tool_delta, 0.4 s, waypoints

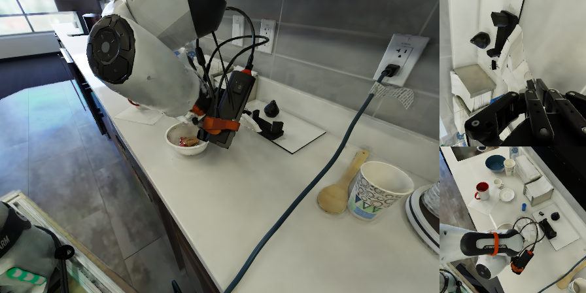R 9 277 449, 38 66 64, -36 75 -56, 7. Camera 404, 0 63 78, 100 1 0

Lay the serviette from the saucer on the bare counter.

R570558498503507503494
